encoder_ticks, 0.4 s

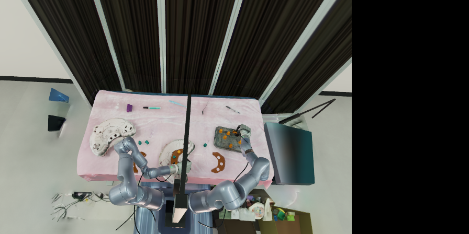R joints 34 -85 36 -52 -12 17 -48, 528 -432 56, 25 56 -79, 93 -38 2, 16, tips -18 97 114, -36 115 137, -40 79 98, -50 82 79, -68 78 74. L joints -72 -100 -3 -114 31 52 124, 263 -26 74, 52 22 -82, -2 -96 -27, 83, tips -8 73 134, 4 146 142, 15 78 86, 28 81 72, 46 79 68. Camera -146 24 1382, 51 0 -86, 4 -100 3
2437,1083,2460,1459,1911,2246,1502,16,-18,97,114,-36,115,137,-40,79,98,-50,82,79,-68,78,74,1234,907,2009,753,2406,2636,3457,83,-8,73,134,4,146,142,15,78,86,28,81,72,46,79,68

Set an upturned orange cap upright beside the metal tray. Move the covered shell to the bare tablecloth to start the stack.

2372,1083,2455,1245,1735,2467,1446,9,-18,97,114,-36,116,137,-40,79,98,-51,82,79,-68,78,74,1234,907,2009,753,2406,2636,3457,66,-8,72,134,4,146,142,15,78,86,28,81,72,46,79,68
